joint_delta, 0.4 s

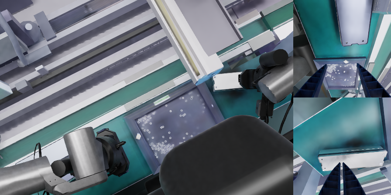R joints 20 -29 -5 -132 -25 91 125, 202 -347 55, 14 -6 -99, 45 89 1, 4. L joints -72 61 -97 -134 -125 -55 83, 201 101 95, 0 -21 -98, 100 0 0, 68. Camera 146 45 1145, 14 -8 -99, -47 -88 0

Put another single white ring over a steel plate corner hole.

R500474429560450466472497 L500500500500500500500501
